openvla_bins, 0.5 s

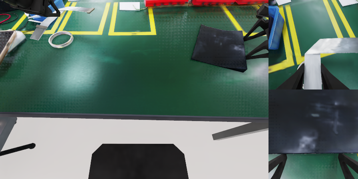R 417 -156 438, -40 31 86, 35 -82 46, 100. L -279 -265 409, 18 -15 97, 96 25 -14, 31. Base. Camera 321, 0 -50 -87

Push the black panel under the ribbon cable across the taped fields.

118 125 130 129 125 123 255 128 128 128 128 128 128 69 128 128 128
